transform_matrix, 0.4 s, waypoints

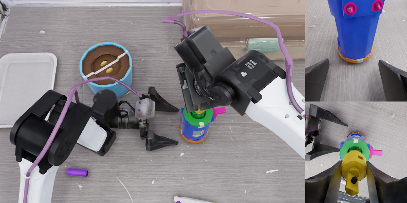R 313 -66 205, 48 14 -86, 29 -96 0, 42. L 314 -11 34, -3 -100 -3, -100 3 0, 89. Camera 0 8 856, 42 4 -90, 2 -100 -4
right matrix: 0.826 0.290 0.483 0.313 0.253 -0.957 0.143 -0.066 0.504 0.004 -0.864 0.205; gripper: 0.042
left matrix: 0.000 -1.000 -0.029 0.314 -0.030 0.029 -0.999 -0.011 1.000 0.001 -0.030 0.034; gripper: 0.089

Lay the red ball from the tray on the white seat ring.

right matrix: 0.824 0.290 0.487 0.313 0.255 -0.957 0.139 -0.065 0.507 0.009 -0.862 0.188; gripper: 0.030
left gripper: 0.090
